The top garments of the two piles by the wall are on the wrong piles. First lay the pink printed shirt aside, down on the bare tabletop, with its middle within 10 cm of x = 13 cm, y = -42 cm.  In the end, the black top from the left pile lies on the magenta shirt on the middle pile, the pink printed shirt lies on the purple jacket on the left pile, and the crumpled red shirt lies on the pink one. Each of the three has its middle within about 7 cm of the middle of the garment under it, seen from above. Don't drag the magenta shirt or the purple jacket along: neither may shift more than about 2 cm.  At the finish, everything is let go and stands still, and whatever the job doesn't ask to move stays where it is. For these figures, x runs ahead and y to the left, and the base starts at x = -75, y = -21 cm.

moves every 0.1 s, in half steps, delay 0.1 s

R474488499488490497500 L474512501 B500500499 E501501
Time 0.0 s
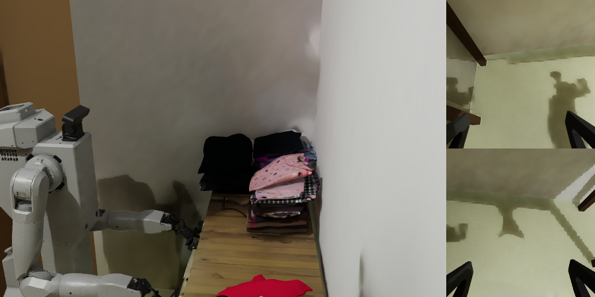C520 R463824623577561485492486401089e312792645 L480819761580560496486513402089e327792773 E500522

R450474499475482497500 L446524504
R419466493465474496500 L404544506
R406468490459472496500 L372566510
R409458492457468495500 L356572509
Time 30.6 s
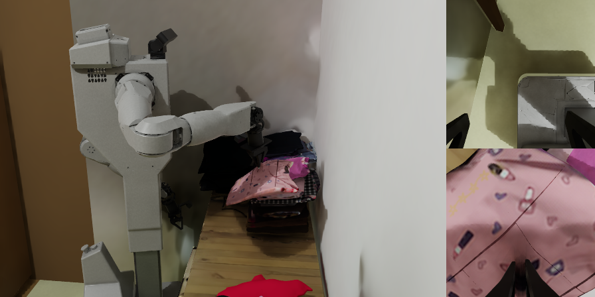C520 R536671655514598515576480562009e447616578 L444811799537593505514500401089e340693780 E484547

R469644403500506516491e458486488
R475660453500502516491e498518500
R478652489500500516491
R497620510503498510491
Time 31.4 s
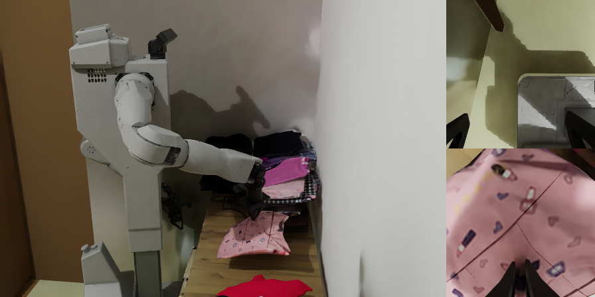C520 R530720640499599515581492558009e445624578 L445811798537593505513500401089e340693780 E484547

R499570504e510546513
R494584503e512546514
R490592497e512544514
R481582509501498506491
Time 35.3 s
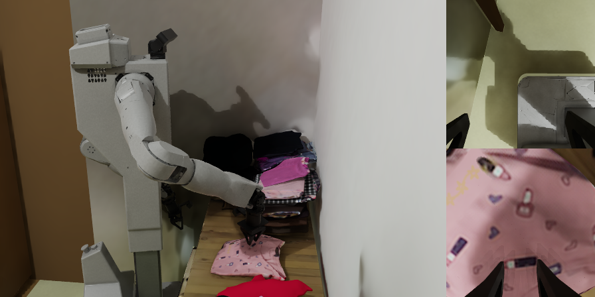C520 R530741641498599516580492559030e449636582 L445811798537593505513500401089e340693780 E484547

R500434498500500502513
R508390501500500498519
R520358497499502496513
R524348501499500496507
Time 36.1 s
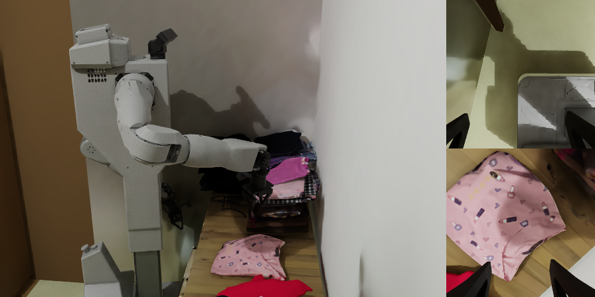C520 R534699642497599515580493559054e446623578 L445811798537593505513500401089e340693780 E484547

R532372558
R535398592504500497500
R536422624506500499500
R532450643506498499500e599568559
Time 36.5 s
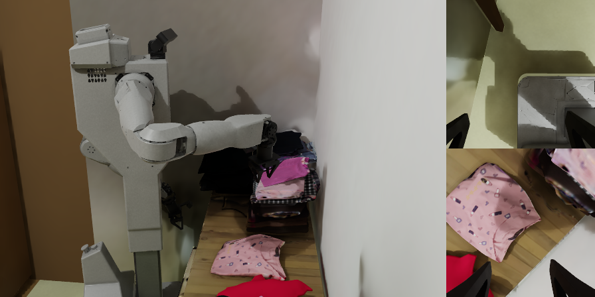C520 R541676653499599515582492557054e454624581 L445811798537593505513500401089e340693780 E484547

R531468649506498499500e603568570
R530488657e606562580
R530494668e614552591
R537490677506498499500e619542602
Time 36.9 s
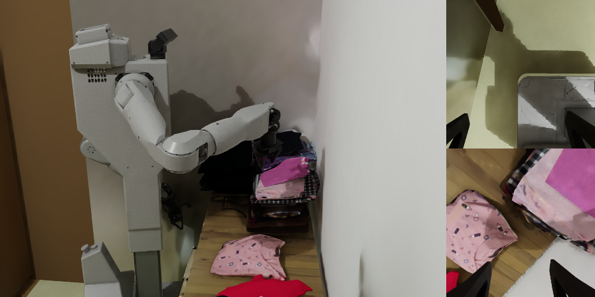C520 R546673680498598517582492556054e472635594 L445811798537593505513500401089e340693780 E484547

R540484684506500497500e621530612
R539486690e620520622
R539486694504500499500e619510631
R540486700e616502639
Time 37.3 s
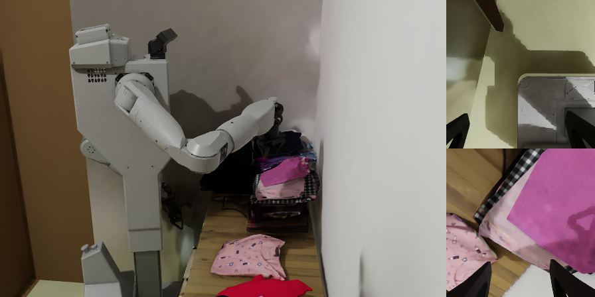C520 R551672705498598520583490555054e489640609 L445811798537593505513500401089e340693780 E484547

R541484704504500497500e612494648
R541484708e607486657
R542484714506500497500e602480663
R543486718e593476673
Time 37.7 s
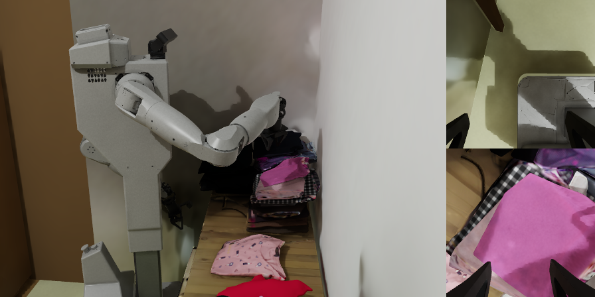C520 R556672727498598521583490555054e501641625 L445811798537593505513500401089e340693780 E484547

R541486720e586472682
R542486724504500497500e577470691
R540486731504502497500e567468701
R539488737e556466712
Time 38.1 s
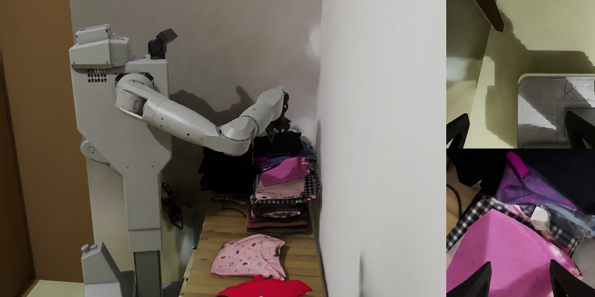C520 R563672751499597522584489554054e512639646 L445811798537593505513500401089e340693780 E484547

R540492743504502499500e546466724
R538502743e530470730
R538514743504502499500e515474736
R531536722e503486720
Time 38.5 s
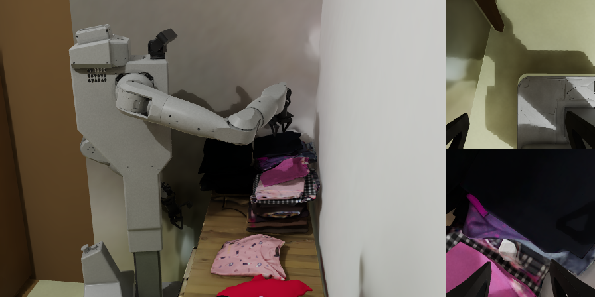C520 R568672775499597524584488552054e518636668 L445811798537593505513500401089e340693780 E484547

R522558703e488498706
R513566664e483506670
R504570627e480514632
R498550585e484510587
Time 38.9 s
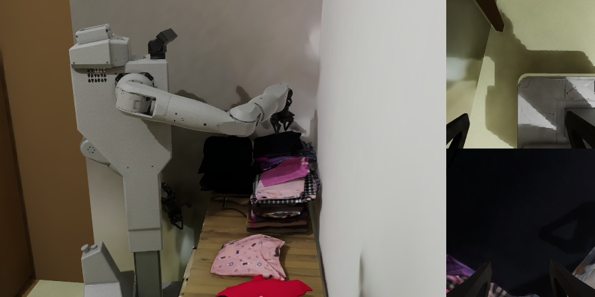C520 R573678796500597525585487551054e518636689 L445811798537593505513500401089e340693780 E484547

R492526546e490506544
R492508513
R503498495
R507498493
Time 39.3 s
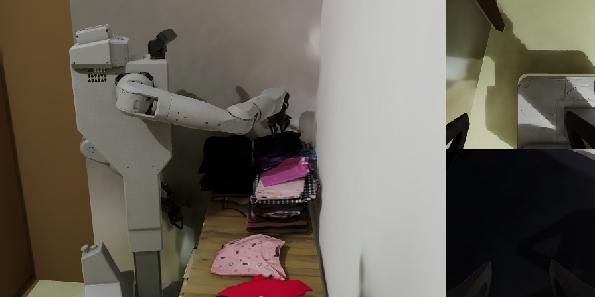C520 R570684807499597525584487553054e516638700 L444811799537593505514500401089e340693780 E484547

R505498493
R502496498
R502494498
R500496500
